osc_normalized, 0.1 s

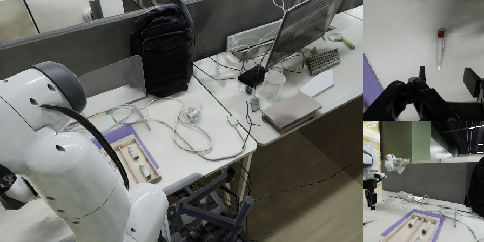R 392 169 97, 0 1 -100, 30 96 1, 56. Camera -211 -25 981, 58 -33 -75, -50 -87 0

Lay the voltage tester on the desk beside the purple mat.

[-0.018, -0.033, 0.085, -0.003, 0.001, 0.003, -1.00]
